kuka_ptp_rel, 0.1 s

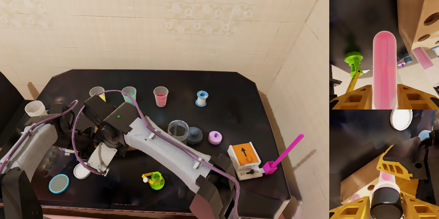R joints 57 119 122 -67 0 -108, 268 168 198, 24 36 -90, 21 89 41, 30. L joints 12 85 62 -60 44 -76, 287 194 141, 22 -66 -72, 96 3 27, 22. Camera -61 -31 788, 64 4 -77, 7 -100 0

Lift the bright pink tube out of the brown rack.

R: GRIP(0.0)
L: PTP_REL {A1 -0.03, A2 0.04, A3 0.06, A4 -0.05, A5 -0.02, A6 -0.05}
L: GRIP(0.0)
